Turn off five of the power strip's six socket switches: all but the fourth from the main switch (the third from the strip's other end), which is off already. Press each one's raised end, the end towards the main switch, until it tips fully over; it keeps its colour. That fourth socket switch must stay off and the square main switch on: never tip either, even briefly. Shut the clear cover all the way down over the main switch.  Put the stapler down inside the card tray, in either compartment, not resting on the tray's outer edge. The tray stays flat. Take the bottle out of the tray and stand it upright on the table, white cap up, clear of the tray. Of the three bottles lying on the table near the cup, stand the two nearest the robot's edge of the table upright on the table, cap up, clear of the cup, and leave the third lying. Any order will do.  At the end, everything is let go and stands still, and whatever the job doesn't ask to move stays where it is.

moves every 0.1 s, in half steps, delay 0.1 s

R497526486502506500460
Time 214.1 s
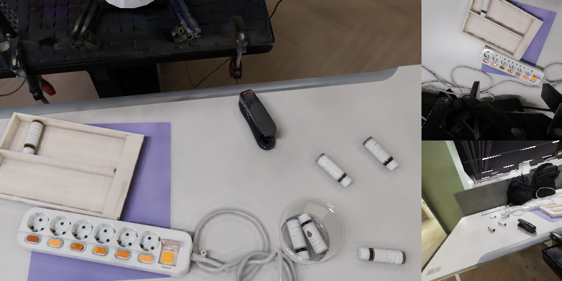C563 R427603323500599487598503520089e451508445

R494550474504512498460
R491594451506520498460
R487630431508526495460
R482656417510530495460
R479670407512530497460
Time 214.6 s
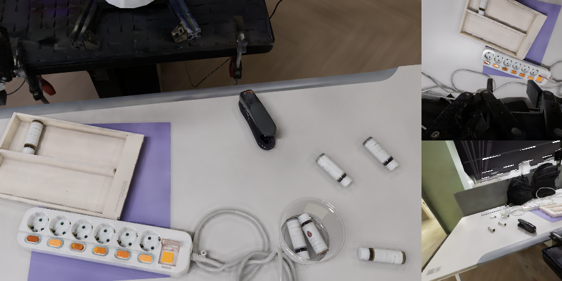C563 R426615318500599489599502513049e451509434

R477674403512530497460
R479674399510530499467
R479672401510530499477
R481672403510530499487
R486662411508528499500
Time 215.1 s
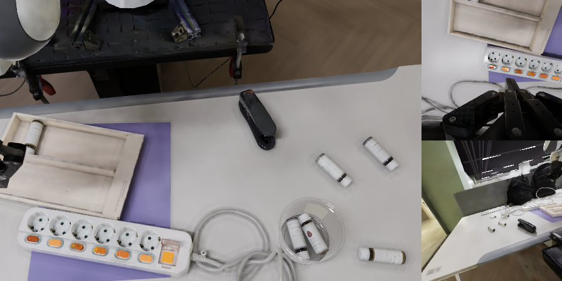C563 R422646304500600496600500496001e452516402

R488652417506526500500
R491624434504522500500
R493600450504520498500
R494560466502514498500
R496528476500510496500
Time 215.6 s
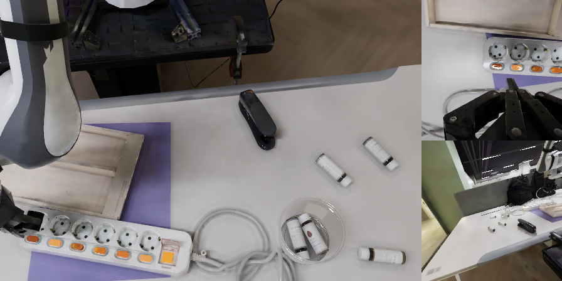C563 R421670294499600501599501485000e453530380

R499508484498508496500
R501498490498506496500
R504496494498506496500
R506498498498506496500
R504500500
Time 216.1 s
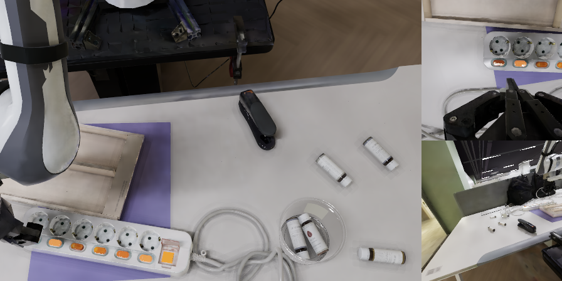C563 R419673291499600501598501483000e452534376

hold
hold
hold
hold
hold
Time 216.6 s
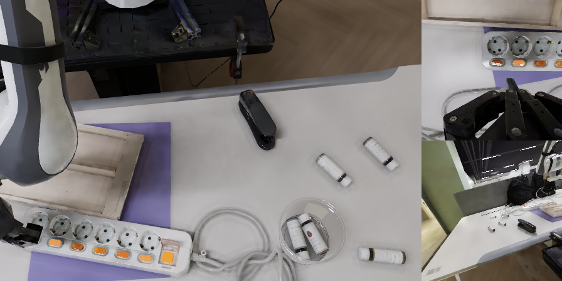C563 R420673291500600500598500480000e452534376

R499526510
R495554518
R493554519
R491564521
R491566517500494502500
R495558512500494502500
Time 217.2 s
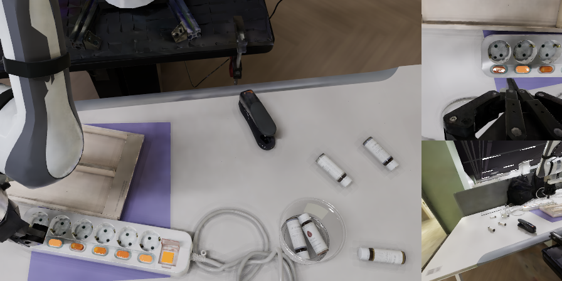C563 R420680292500600500598500478000e451536374

R497552508500492500500
R496544506500492500500
R496538502500492500500
R494526500500494500500
R494518498500494500500
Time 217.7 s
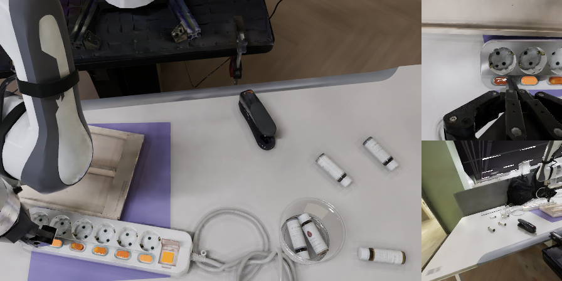C563 R420688294500600500598500478000e450540371

R494514498500494500500
R494512498500492500500
R494494498500492500500
R494474498500494500500
R520472495
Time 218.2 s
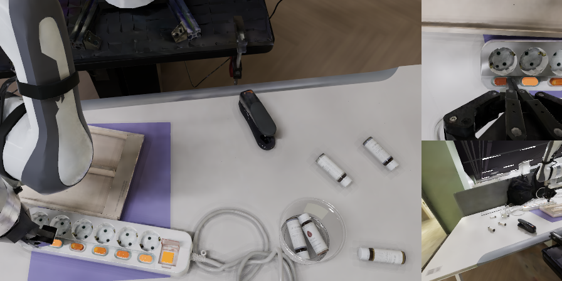C563 R420688294500600500598500480000e450541371

R540470493
R546474497
R554480498
R550486502
R544490505
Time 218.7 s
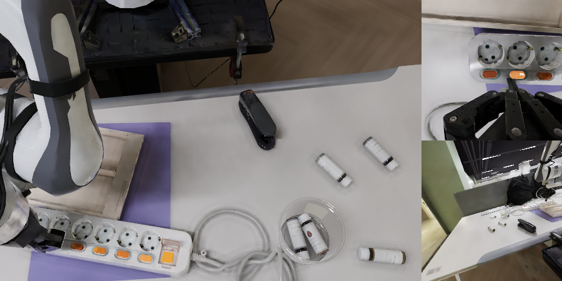C563 R425687291500600498598499483000e452540371

R531496508
R519502511
R509508511504504502500
R505508514504504502500
R505512512
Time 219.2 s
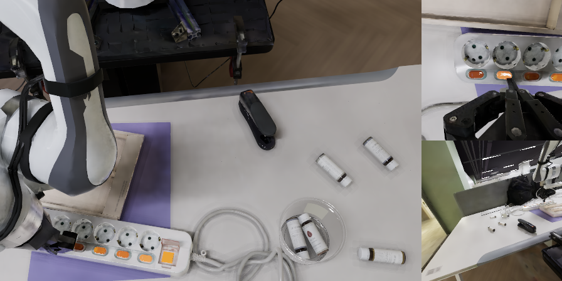C563 R429687291501600499599499483000e454540371

R505514510
R504516506
R504514506
R504514506
R504514506
R504514506
R504514506
R504514506
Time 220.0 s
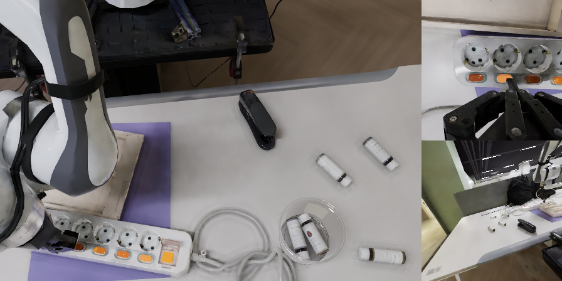C563 R429688291501600499599499483000e454541370

R504514506
R504514506
R504496506
R504478506
R534476500
R564472496
R566472495
R574474495
R576476497
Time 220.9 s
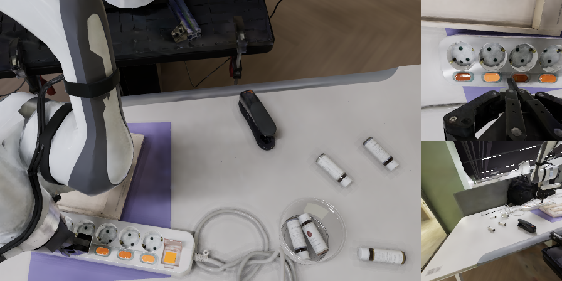C563 R436688290501600499598499482000e457541370

R578482497
R578486495
R554496498
R528506502
R506514504
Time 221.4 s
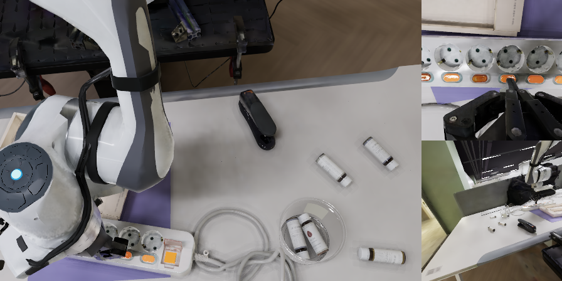C563 R450687288501600499598499482000e463541371

R494518502
R494514500
R494514502
R494514502
R494514502
R494496502
R494478502
R518476497
R544472493
R558478494
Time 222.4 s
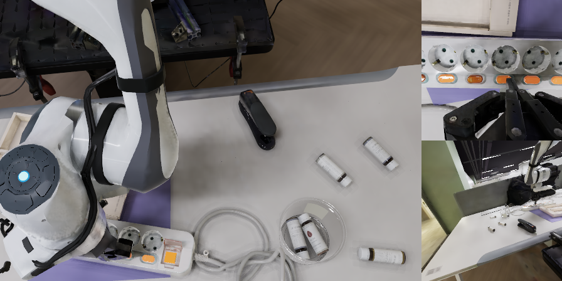C563 R451688287501600499598499482000e464541371

R566486497
R544498501
R522510504
R502516504
R494520502
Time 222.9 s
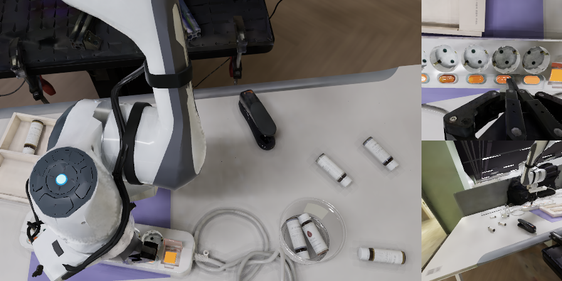C563 R461688286501600498598498482000e468542371

R494514502
R494514502
R494514502
R494514502
R494496502
R494478502
R516476499
R534474498
R540474499
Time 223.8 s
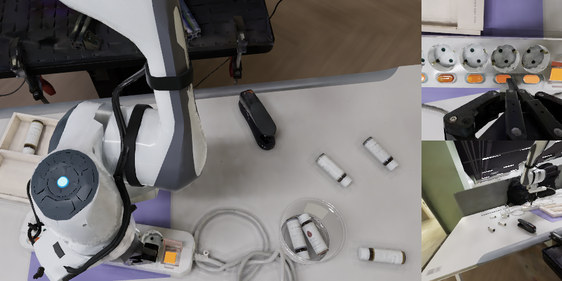C563 R462688285501600498598498482000e468542371

R544480501504498504500
R538486501504498504500
R530490504506500504500
R516492505506500504500
R506500504506500504500
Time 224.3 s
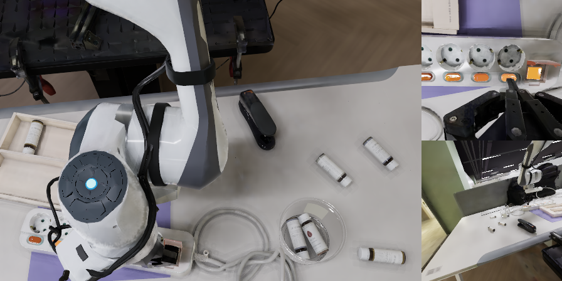C563 R470687284502600498598498482000e471542371

R498506504504500506500
R496512504504500506500
R496510504504500506500
R498510500
R498512502
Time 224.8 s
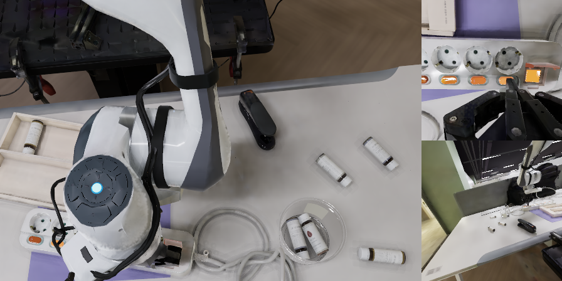C563 R470688284502600499598498482000e471543371

R498514502
R498514502
R498514502
R498514502
R498514502
R498514502
R498514502
R498514504
R498514504
R498494506
R499474508
R504466534
R510458557
R514458585
R514460607
R521466597
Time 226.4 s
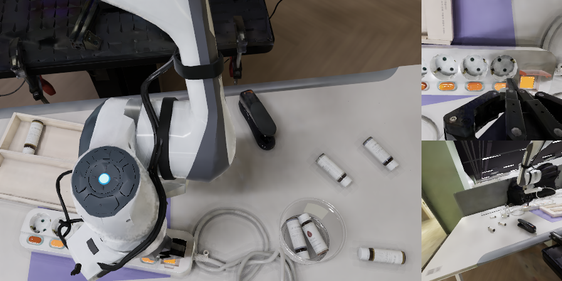C563 R473687289502600500598498482000e472541373

R530470582
R542472551
R554474528
R538474497
R516476477
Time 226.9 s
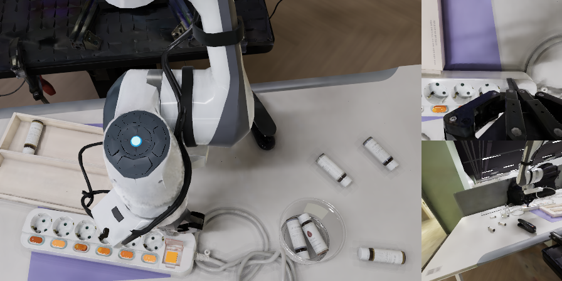C563 R481686298502600501598498482000e475536377

R495480460
R485486453
R481494463
R480502465504498506500
R482506469504498506500
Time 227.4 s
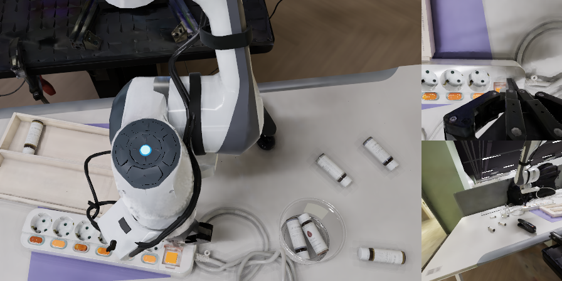C563 R483684291502600498598498482000e476538376

R484506475504498506500
R484508479504498504500
R487508483504498504500
R487508487504498504500
R489504491504496504500
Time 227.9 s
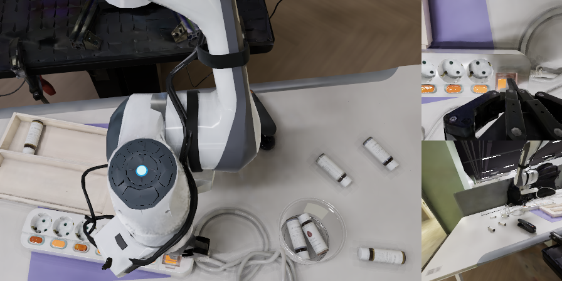C563 R481686287502600498598498481000e476541373

R492506495504496504500
R492512499506496504500
R492512501506496504500
R492512501504496504500
R492512501504496504500
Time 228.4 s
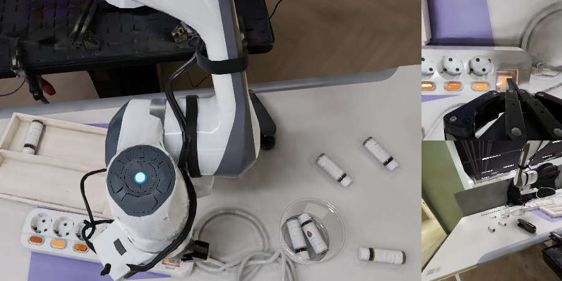C563 R481686286502600498598498481000e476542373

R492512501504496504500
R492512501504496504500
R492512501504496504500
R492512503504496504500
R492512503504496504500
R492512503504496504500
R492496501504496504500
R494480498504496504500
R474474494504496504500
R453470493504498504500
R454474497504498504500
R448482500506496504500
R452490503506494504500
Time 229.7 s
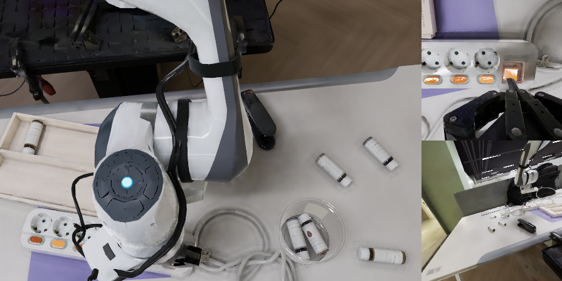C563 R477685283502600498598498480000e474542372

R462492505506492504500
R474500506504492504500
R484506505504494504500
R492506507504494504500
R494508504504494504500
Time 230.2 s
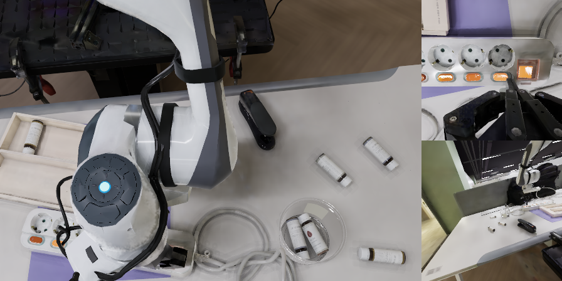C563 R473686283502600499598498480000e472542371

R494510500502494504500
R496510498502494504500
R496512498502494504500
R496514498502494504500
R494514498502494504500
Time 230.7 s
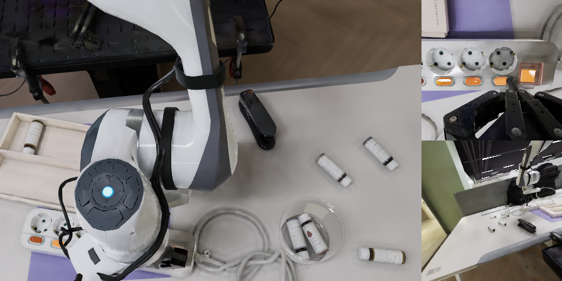C563 R473688284501600500598498480000e472544370

R494512500502494504500
R494512500502494504500
R494512500502494504500
R494512500502494504500
R494512500502494504500
R494512500502494504500
R494512500502494504500
R494512500502494504500
R494482500502494504500
R494452500502494504500
R454434531514492501540
R414416566528492500540
R371418601536492499540
R344426623540492497540
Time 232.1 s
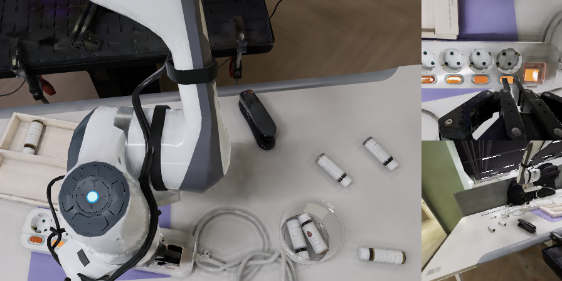C563 R468684286502600506598499481018e470541372

R337442640540490497537
R340456648540490497527
R348466647540490497517
R352470645540490495508
R354472643540490495500
